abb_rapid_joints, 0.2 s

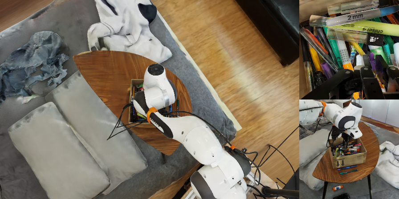R joints -7 6 -10 -114 14 111 45, 526 -106 73, -10 23 -97, 92 40 0, 9. Camera 298 149 1503, 17 -19 -97, -74 -67 0
MoveAbsJ [-6.6,5.6,-10.1,-114.1,13.6,111.4,44.6], vmax, fine, tool0;
g_MoveTo 8.6;

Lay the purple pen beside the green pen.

MoveAbsJ [-6.3,1.9,-10.0,-113.8,11.6,109.0,44.7], vmax, fine, tool0;
g_MoveTo 0.0;
